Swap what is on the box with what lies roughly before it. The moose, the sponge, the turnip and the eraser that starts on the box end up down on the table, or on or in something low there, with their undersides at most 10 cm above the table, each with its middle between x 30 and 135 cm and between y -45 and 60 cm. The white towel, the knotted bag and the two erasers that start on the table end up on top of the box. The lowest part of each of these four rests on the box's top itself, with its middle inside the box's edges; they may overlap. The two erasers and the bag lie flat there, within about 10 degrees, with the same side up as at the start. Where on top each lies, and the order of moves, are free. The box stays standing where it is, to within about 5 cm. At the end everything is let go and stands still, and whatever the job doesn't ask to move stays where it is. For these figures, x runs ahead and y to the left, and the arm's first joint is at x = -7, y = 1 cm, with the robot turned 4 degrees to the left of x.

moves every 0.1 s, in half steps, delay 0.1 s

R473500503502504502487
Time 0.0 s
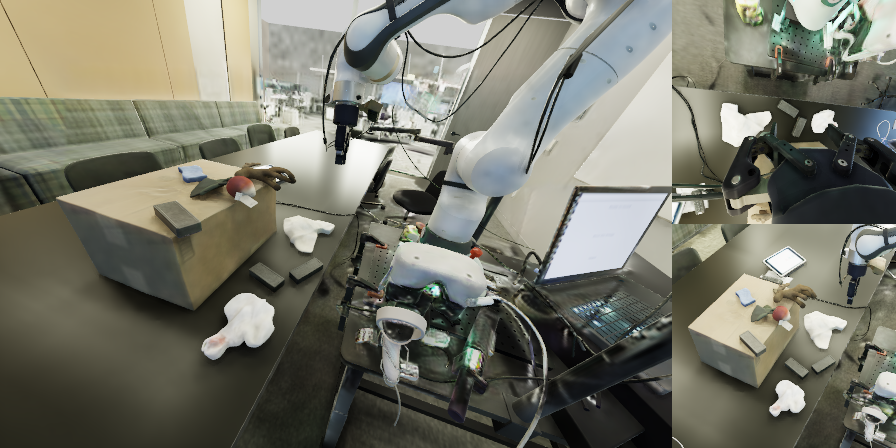C532 R510552417504597474480476405089e601440373

R446502504501510504487
R398504509502520509490
R359504511504528511500
R330506514508536512500
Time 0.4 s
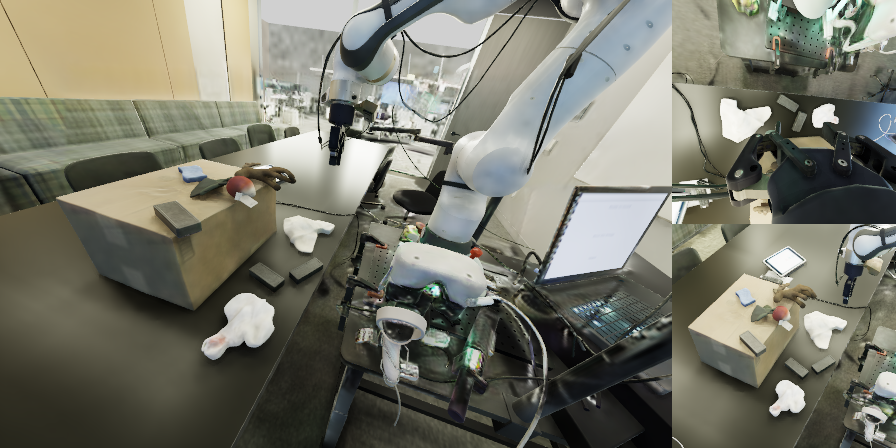C532 R501552417497597476475476406076e596439374

R318510515508540512500
R311512516509544514500
R311512518509548514500
R311510520511550514500
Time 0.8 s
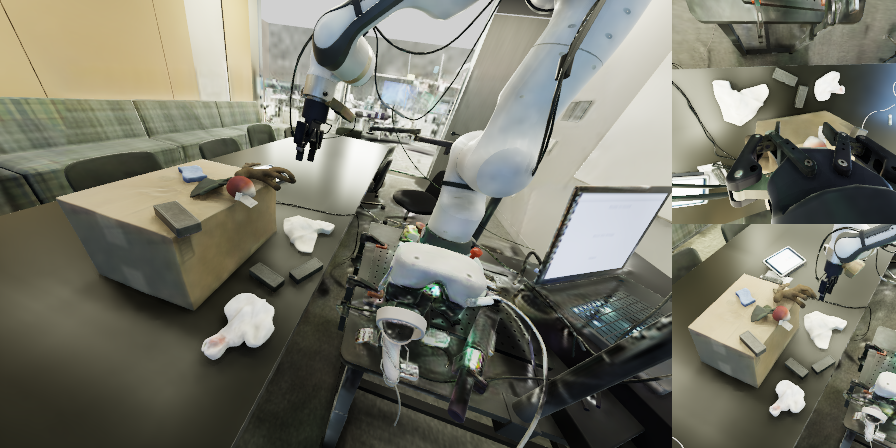C532 R475553419485597483458478412076e582439377

R311508518513552517500
R309510518513552517500
R309514516513552517500
R311518520515552515500
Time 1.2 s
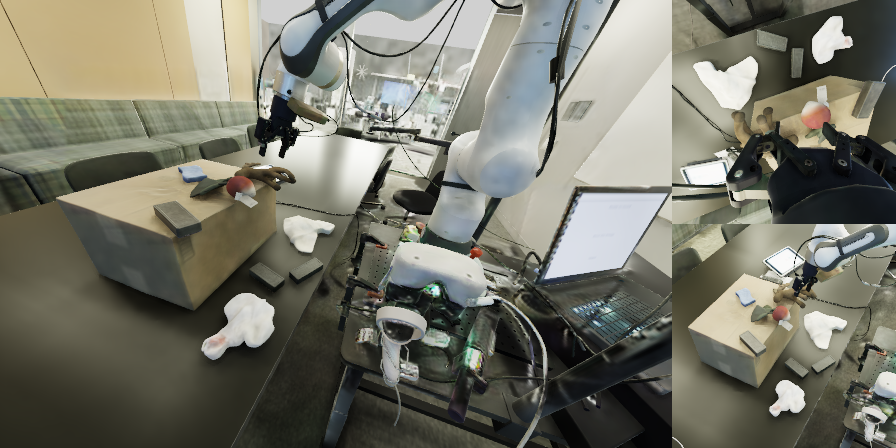C532 R453553420475597494441479422076e568441378

R311524526518552512500
R309526528520550512500
R306528532520548510500
R306528535520544510500
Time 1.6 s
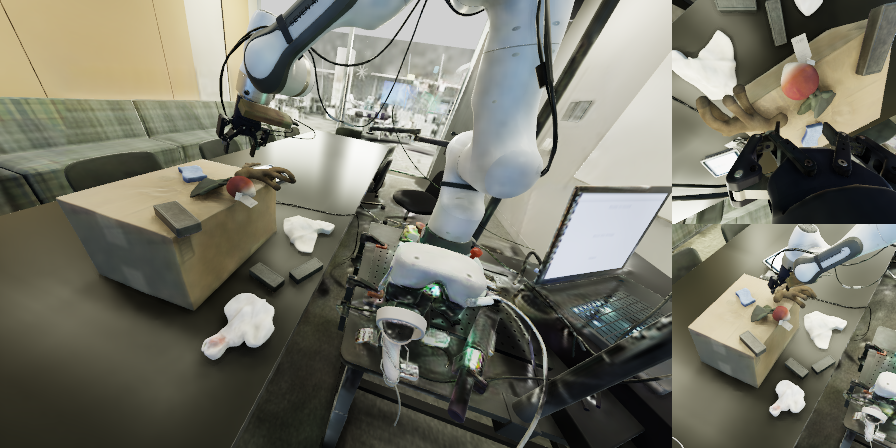C532 R424556421468594511423481439076e548450378

R305528539521542508500
R317526540519536508500
R332524538518532503500
R382516532514522501500
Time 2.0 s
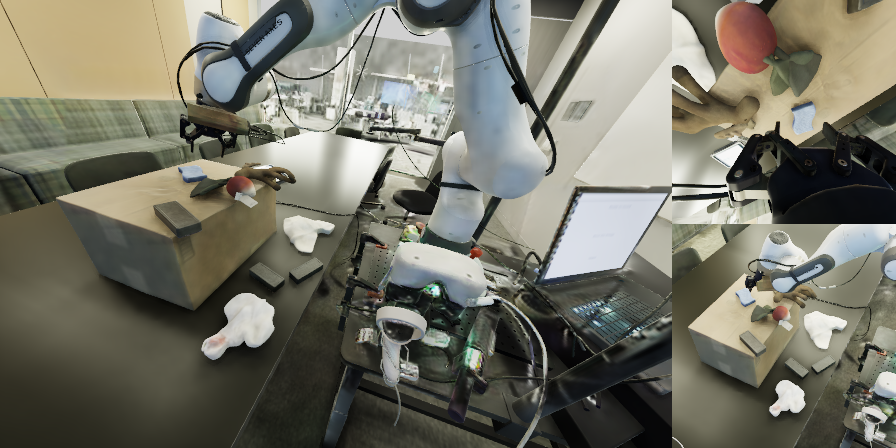C532 R400560424467591523414481453076e530462376

R424508526510514500500
R461500521508508500500
R482494519507506497500
R493490515505504497500
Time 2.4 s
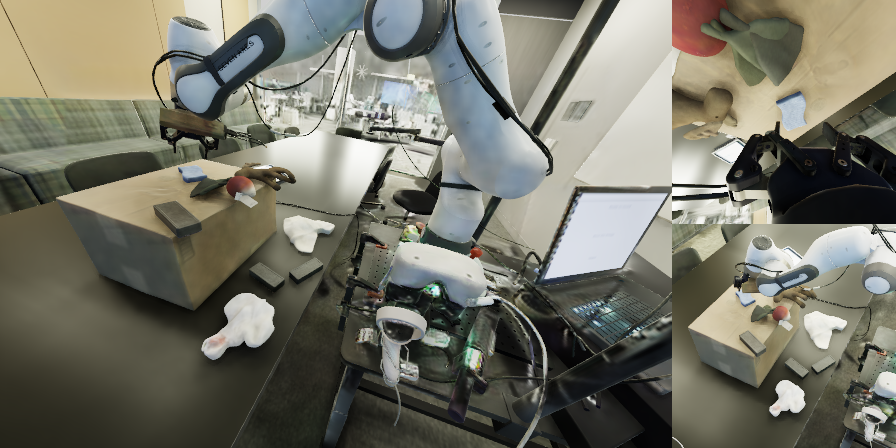C532 R391562426467590527412481457076e522470375

R496492511
R497496506
hold
R500504502
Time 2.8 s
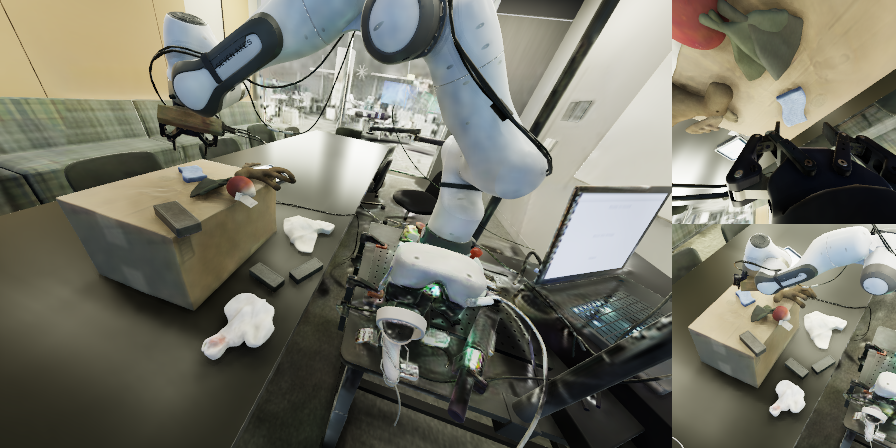C532 R391560427469590529411483458076e521471375

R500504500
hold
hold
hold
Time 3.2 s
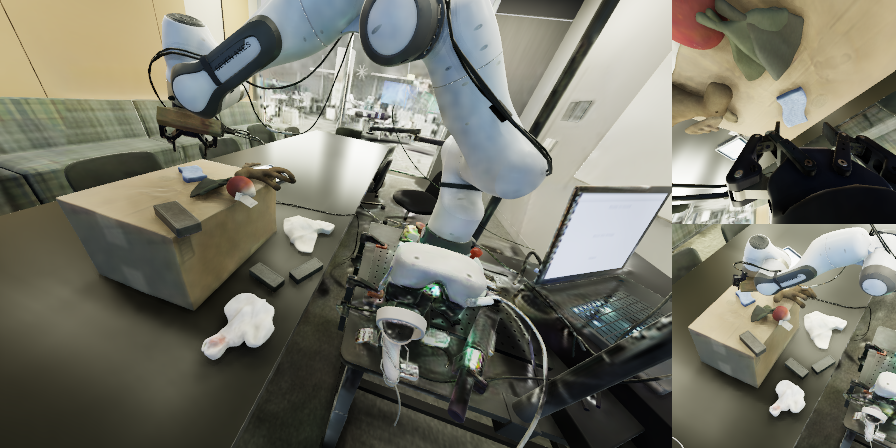C532 R391561427469590530411483458076e520472375

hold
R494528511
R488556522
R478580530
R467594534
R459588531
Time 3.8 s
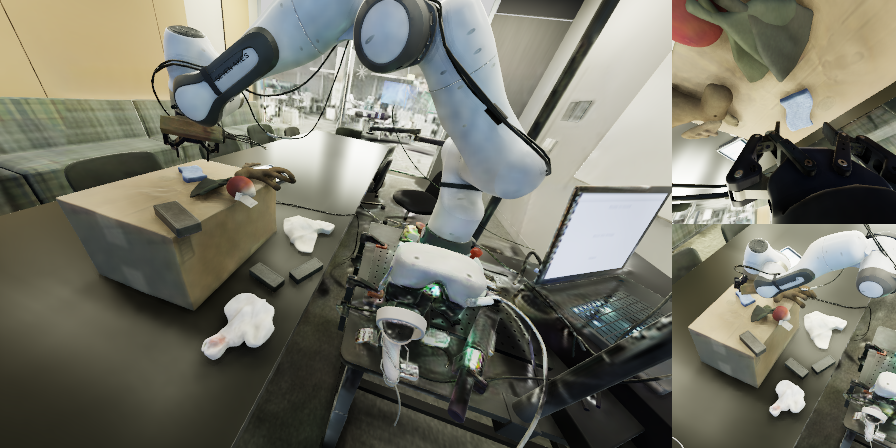C532 R391569430472591531410486458076e518477376

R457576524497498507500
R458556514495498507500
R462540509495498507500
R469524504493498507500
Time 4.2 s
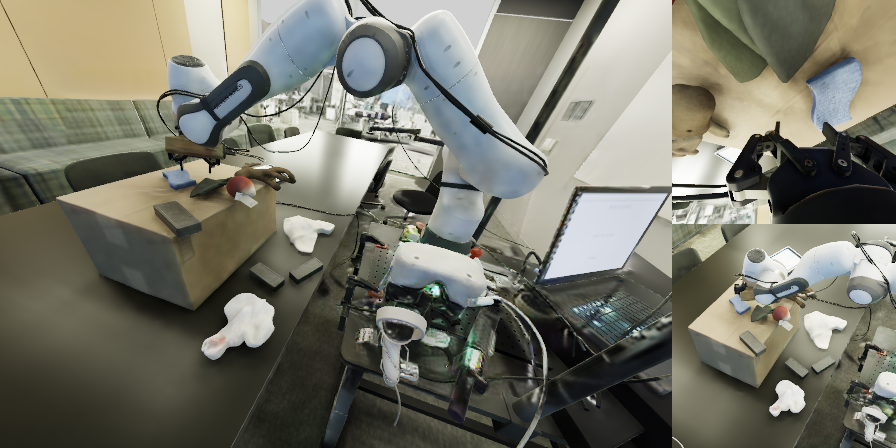C532 R387580434472590533410487458076e513485378

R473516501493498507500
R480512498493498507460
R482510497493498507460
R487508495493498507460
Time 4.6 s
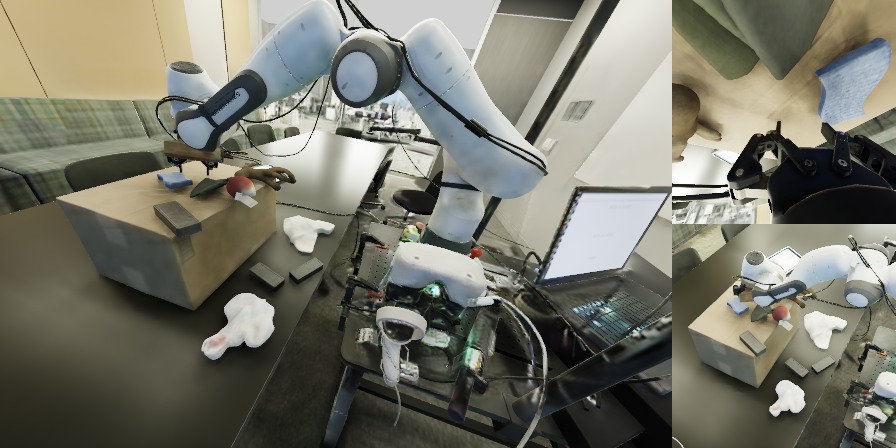C532 R386581435471590533410487458062e512488379

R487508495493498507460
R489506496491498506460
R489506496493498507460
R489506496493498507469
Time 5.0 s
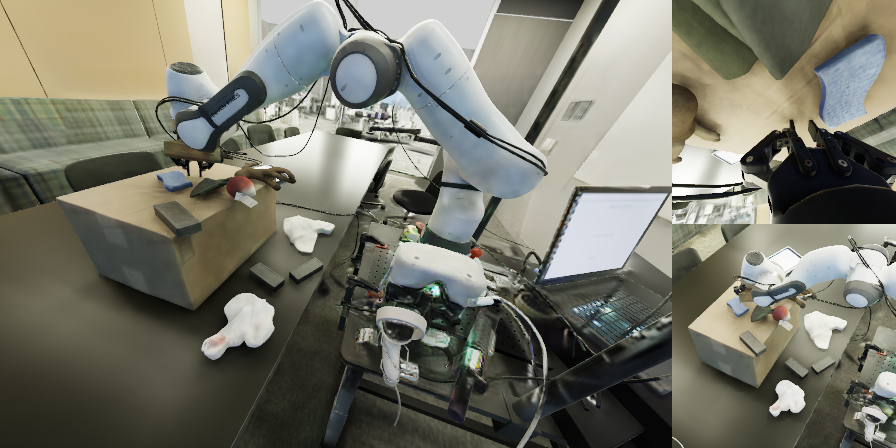C532 R385581435471590533410487458020e512488379

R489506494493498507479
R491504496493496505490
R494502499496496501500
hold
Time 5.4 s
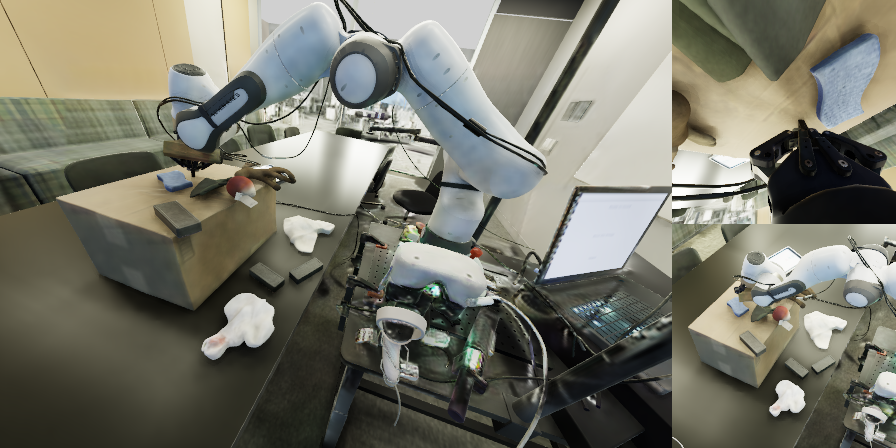C532 R384582435469590530411483458000e512489380

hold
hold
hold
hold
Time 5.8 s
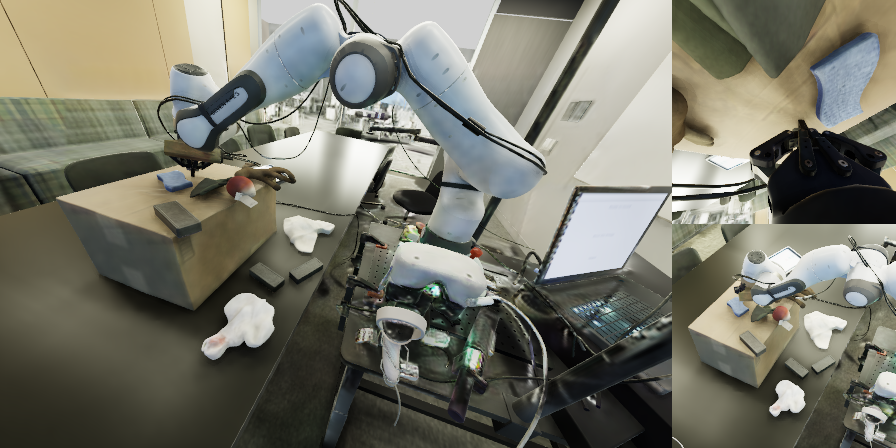C532 R384582435468590529411483457000e512489380

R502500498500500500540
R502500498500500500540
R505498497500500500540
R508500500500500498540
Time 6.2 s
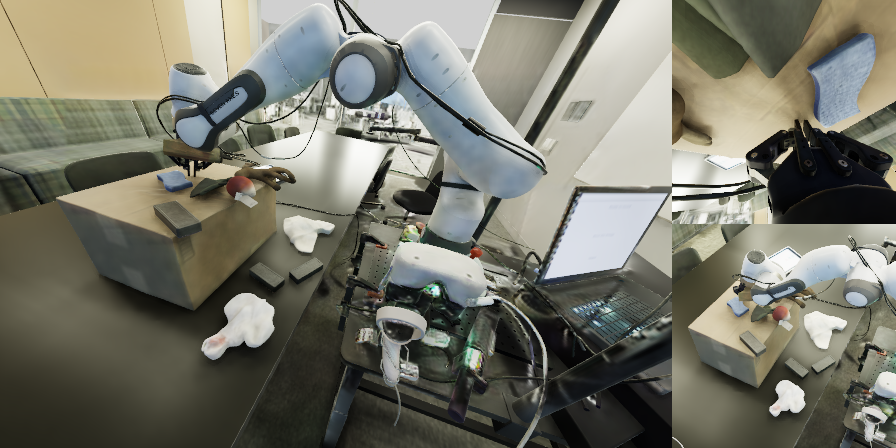C532 R383582434468590529412482457023e512489380

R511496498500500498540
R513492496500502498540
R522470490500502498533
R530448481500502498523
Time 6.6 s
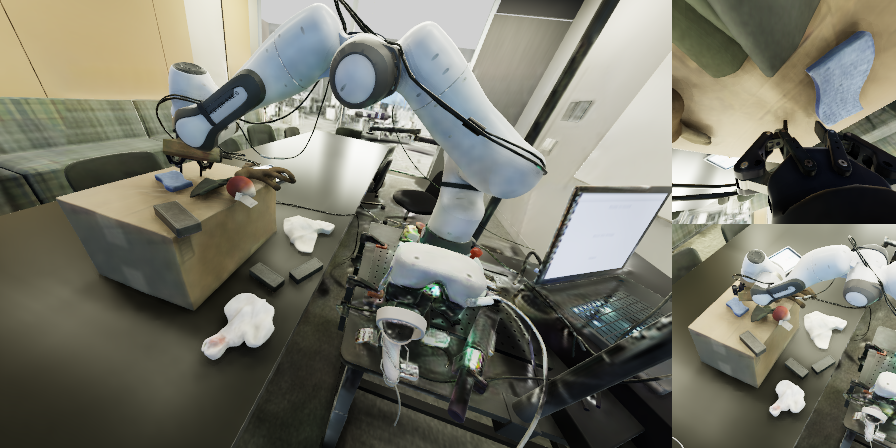C532 R383581434468590529412482457062e512488380

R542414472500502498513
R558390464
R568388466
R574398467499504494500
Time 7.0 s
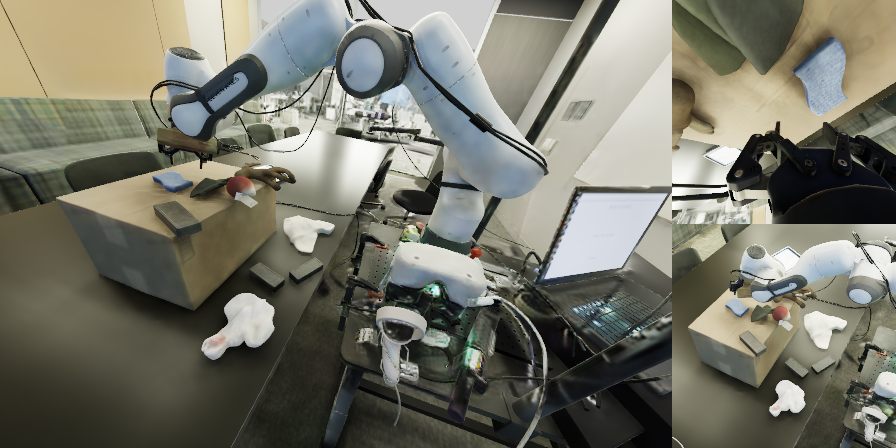C532 R383572431465589529412480456076e514483378

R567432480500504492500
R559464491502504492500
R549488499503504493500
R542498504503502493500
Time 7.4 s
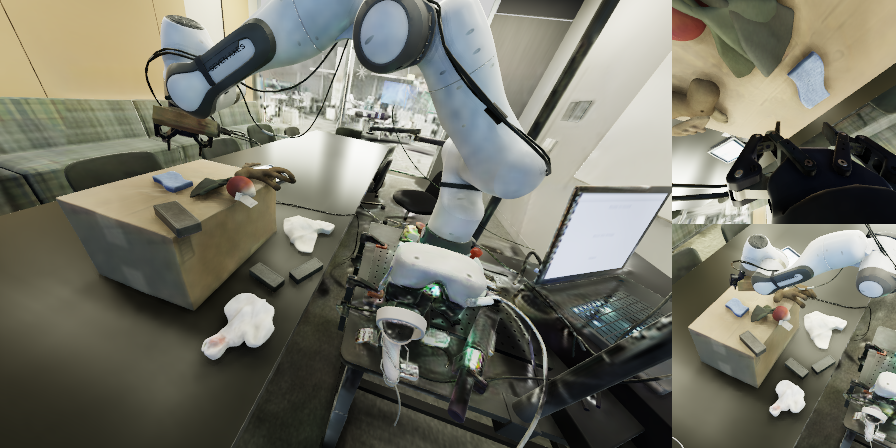C532 R387561427466590527412480457076e519474376

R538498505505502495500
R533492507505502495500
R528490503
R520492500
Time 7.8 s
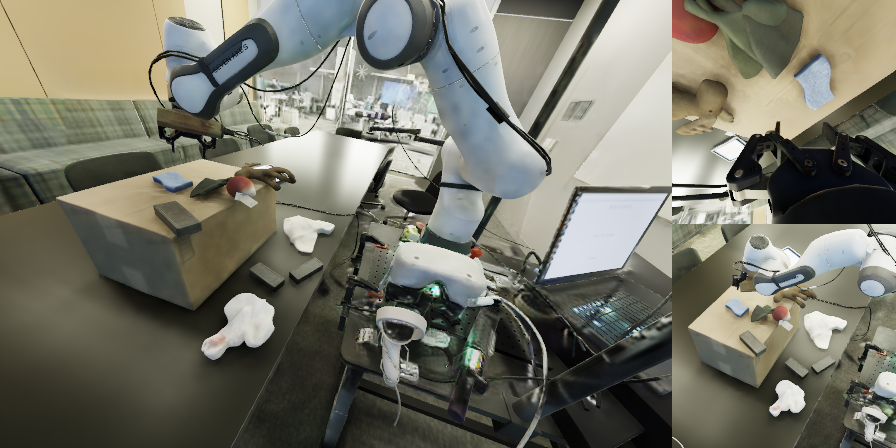C532 R390561428468590529412483456076e520473375

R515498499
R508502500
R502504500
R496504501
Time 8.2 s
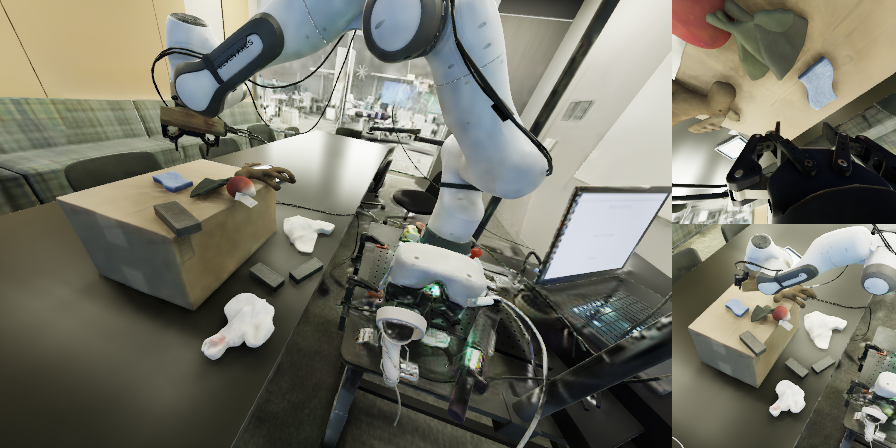C532 R392561427469590529411483457076e522471375

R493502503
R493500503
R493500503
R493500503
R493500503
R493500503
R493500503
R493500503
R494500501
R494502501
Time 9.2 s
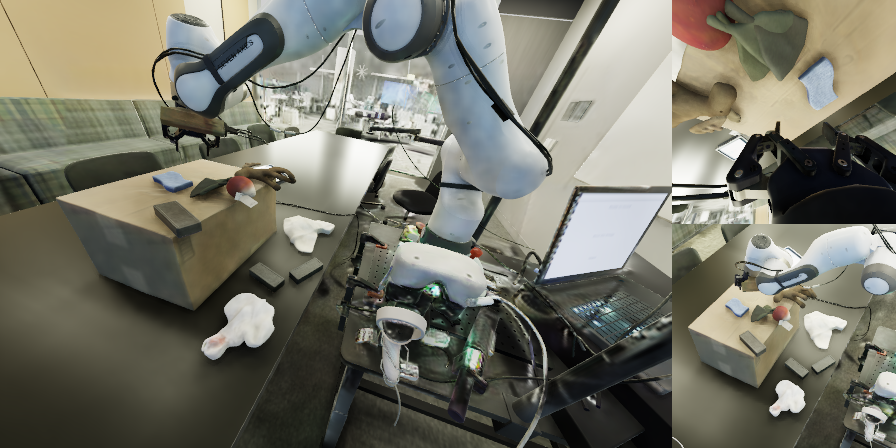C532 R392561427469590529411483457076e522470375

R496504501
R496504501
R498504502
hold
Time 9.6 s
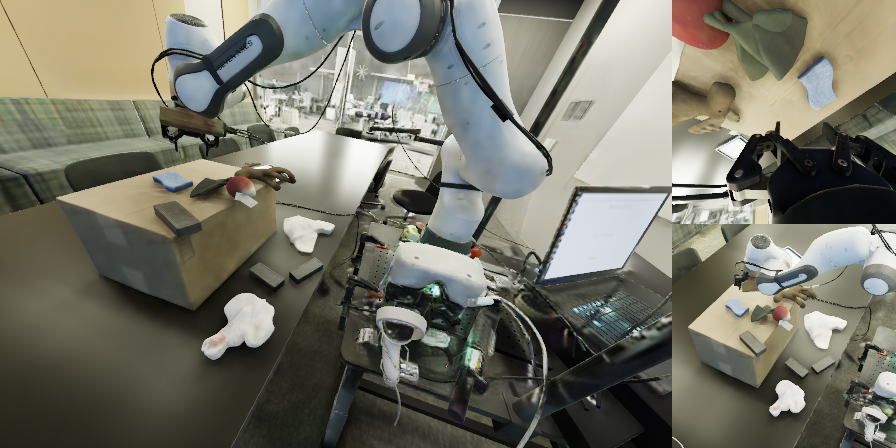C532 R392561427469590530411483457076e522471375

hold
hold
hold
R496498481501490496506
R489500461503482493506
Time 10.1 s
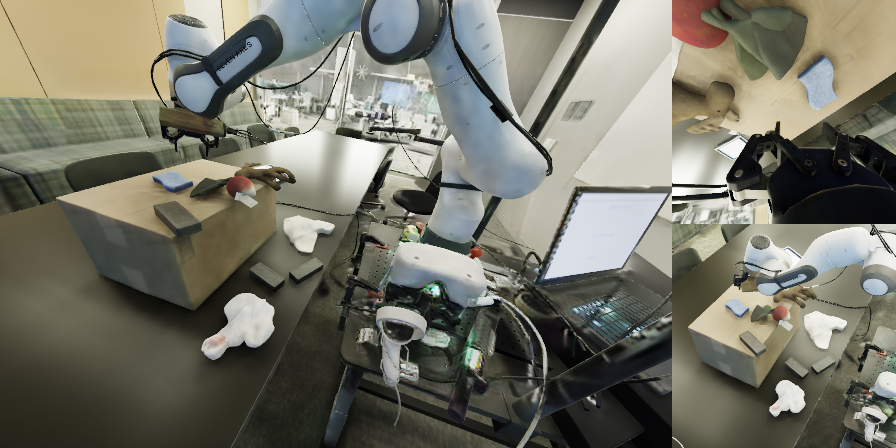C532 R391561427469590530411483457077e521471374

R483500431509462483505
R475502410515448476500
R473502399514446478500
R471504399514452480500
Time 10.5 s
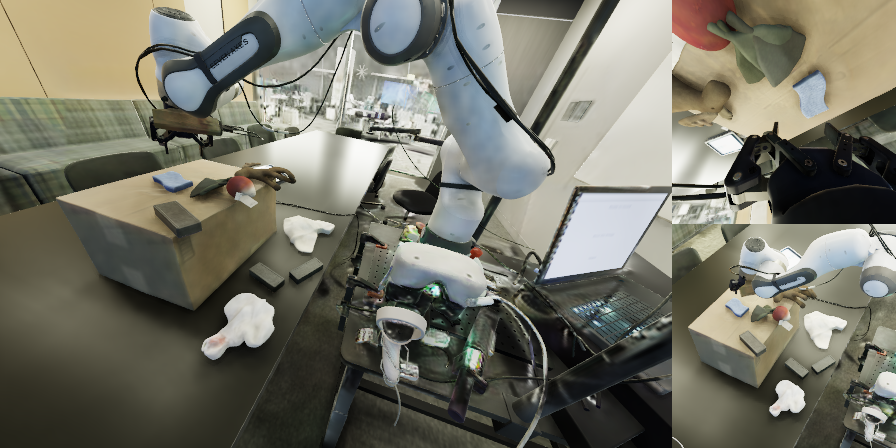C532 R388561417471591529420493441082e520472372

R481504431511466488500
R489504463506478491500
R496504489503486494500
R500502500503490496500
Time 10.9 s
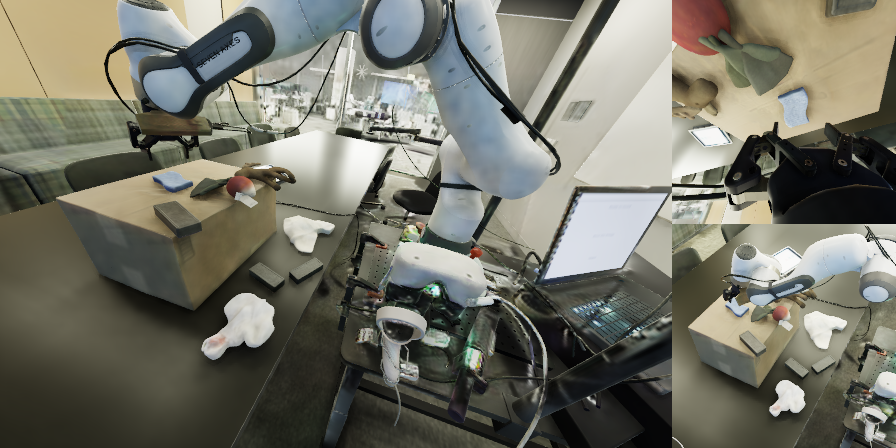C532 R386561408471591529427499432082e519474370

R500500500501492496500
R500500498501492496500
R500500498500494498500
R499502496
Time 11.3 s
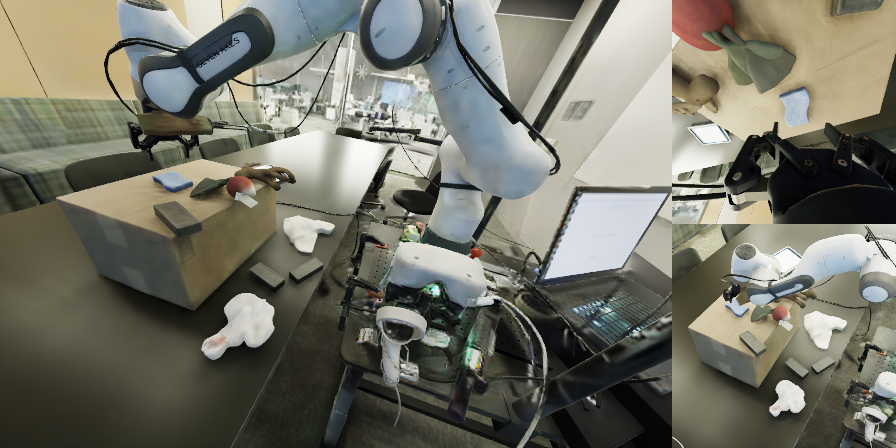C532 R386561409472591529428500430082e519474370

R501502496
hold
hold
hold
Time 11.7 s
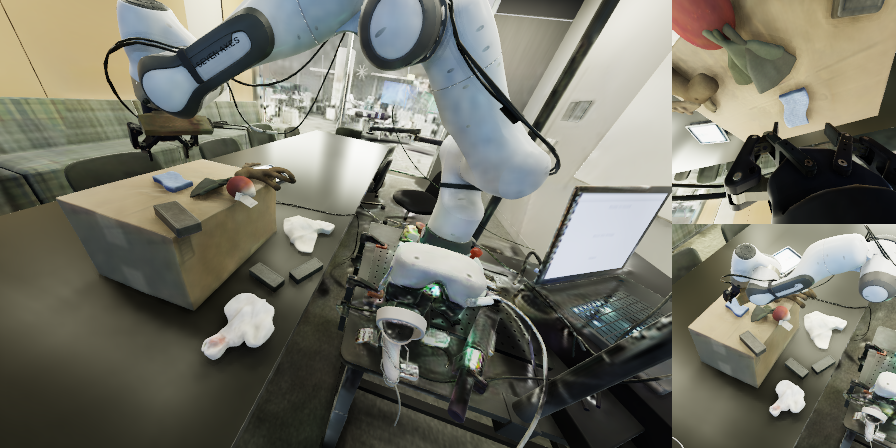C532 R386561408472592529429501429082e519474370

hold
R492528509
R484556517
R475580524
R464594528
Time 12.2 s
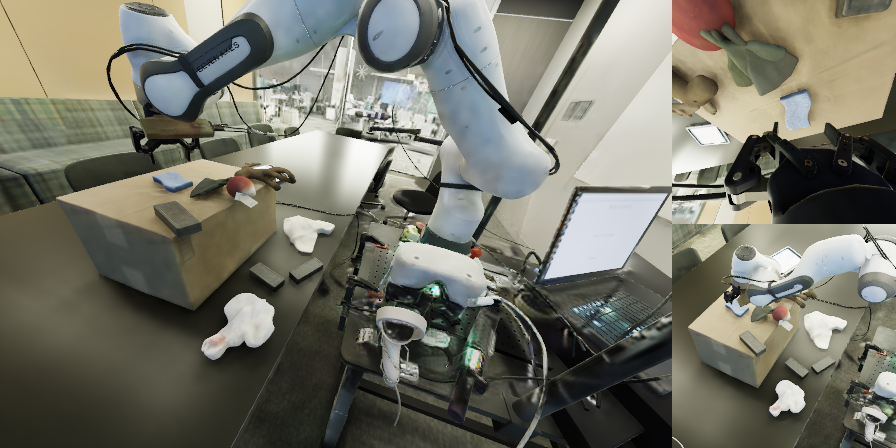C532 R386566410473592529429501429082e517477371

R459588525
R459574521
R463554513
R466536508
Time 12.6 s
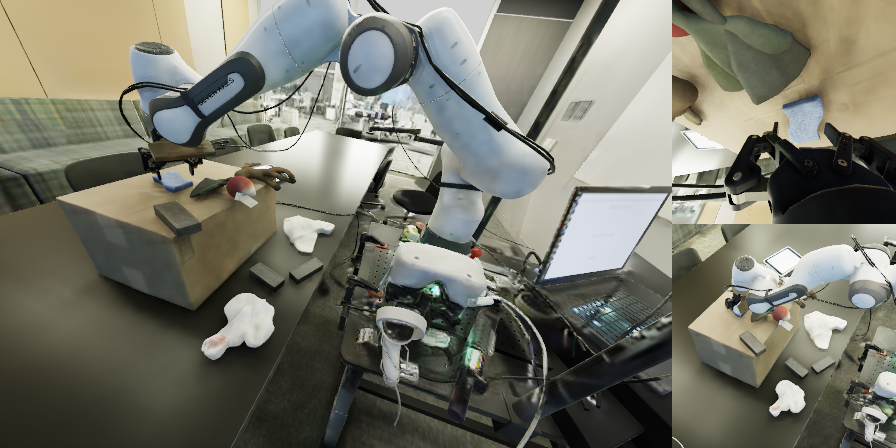C532 R383578414474592530429503430082e513484373

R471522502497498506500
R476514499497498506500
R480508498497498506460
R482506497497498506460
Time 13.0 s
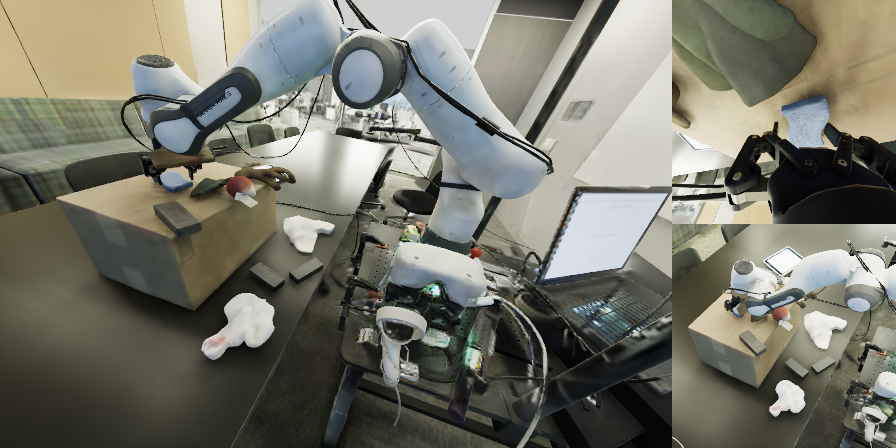C532 R381582416473592530429503429079e511489374

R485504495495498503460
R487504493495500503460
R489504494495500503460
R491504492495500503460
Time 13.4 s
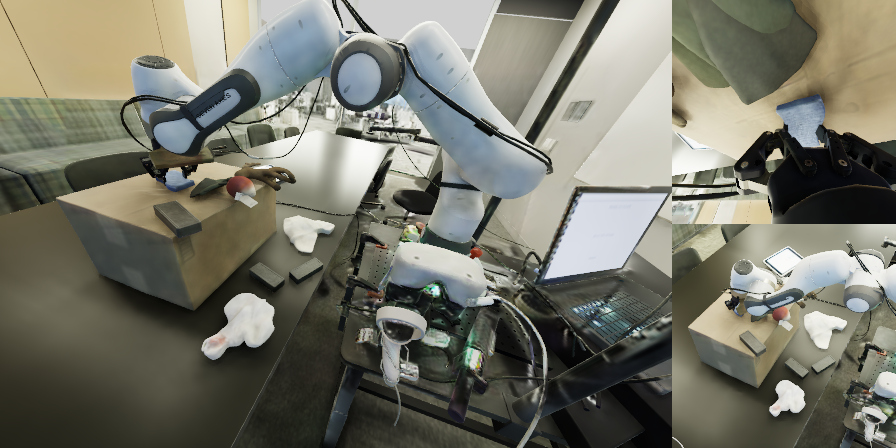C532 R380582416473591530430502429052e511490375

R491504492495500503460
R493504493498500502460
R495504495
R496504497
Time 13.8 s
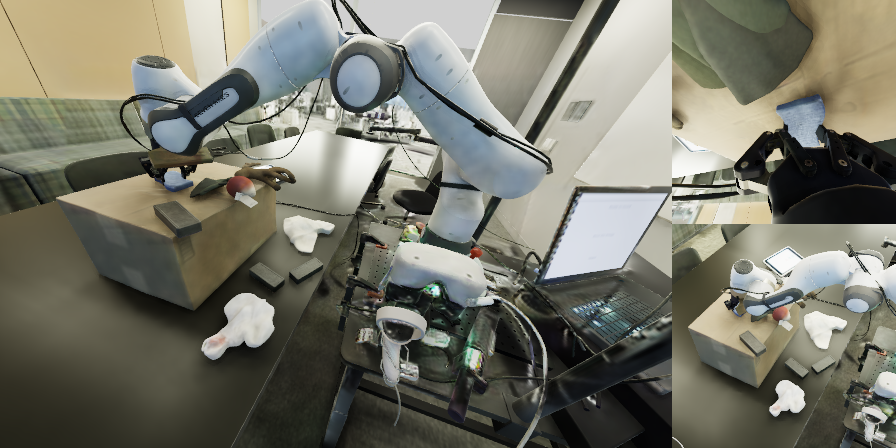C532 R379583415472592528430501429052e510491375

hold
hold
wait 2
R497474495500498500490
R494448489500496500490
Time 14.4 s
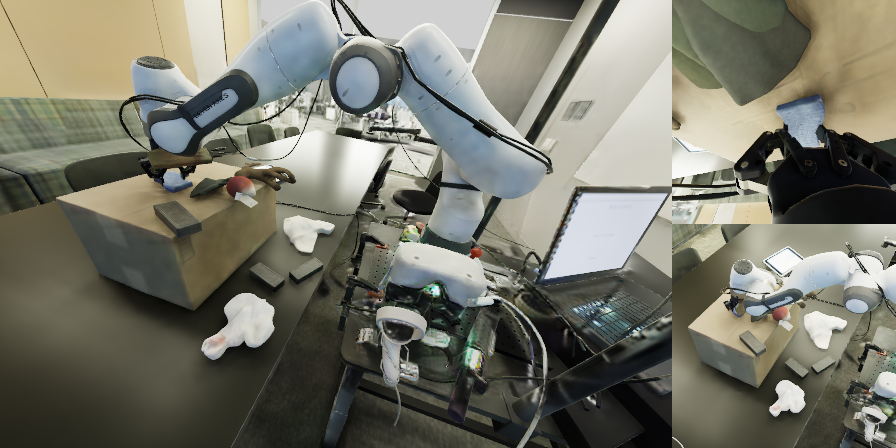C532 R379583415472592528430500429052e510491374

R483416452502488500490
R477394418500482498490
R483390378501476496490
R488394353499472496490
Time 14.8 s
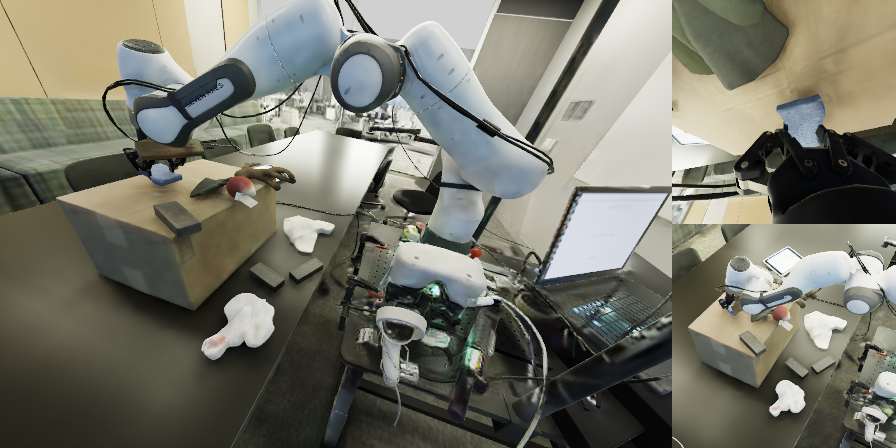C532 R373572405467591527436499423052e511490371

R501416339499468494490
R511438337499466494490
R527464338501462494490
R539482341502462492490
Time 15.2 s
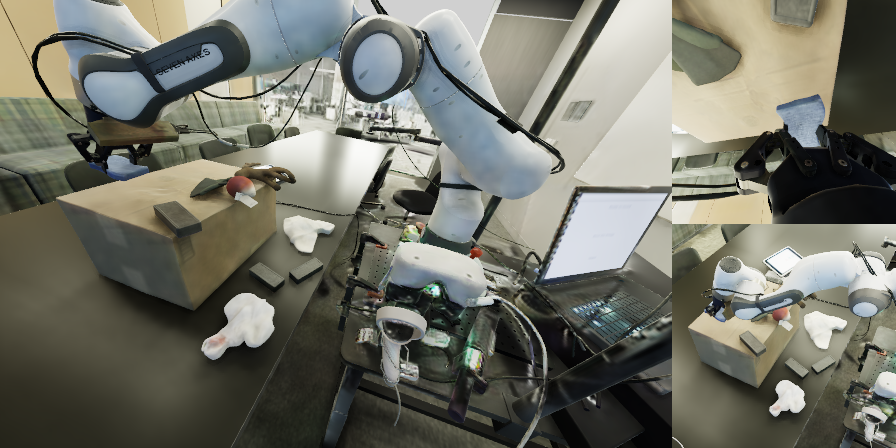C532 R370563382463591520449498414052e513486365

R557506344503460493490
R564518347505458495490
R577536356505456497490
R588546362505456497490
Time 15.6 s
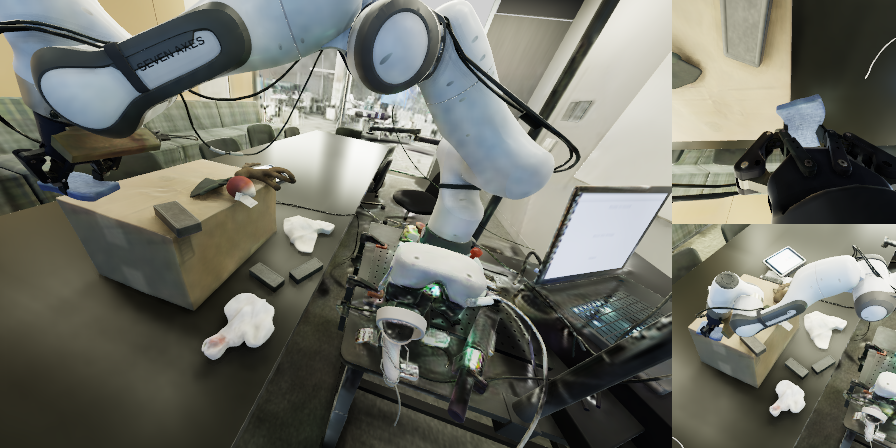C532 R373566352461591510471498404052e515483358

R598560374505454497490
R605568382504454499490
R611576391504454499490
R616584398506454499490
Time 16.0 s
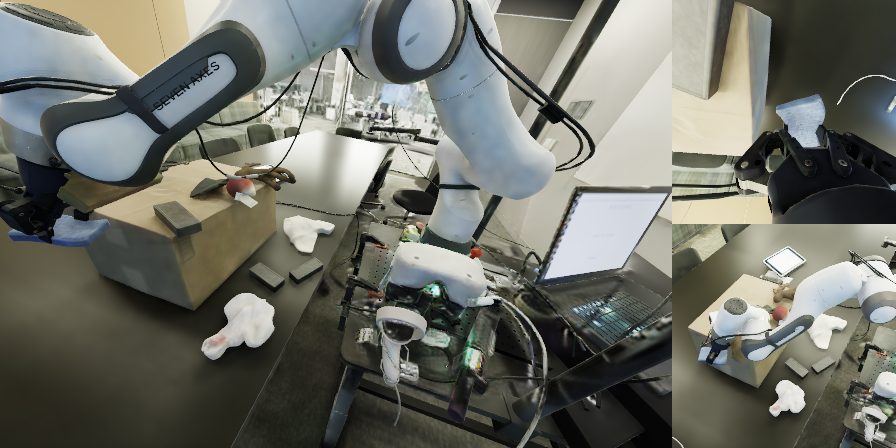C532 R382580330459591501493498400052e517480353

R618590405506454499490
R617594411504454499490
R616602419504454499490
R610610426504454499490
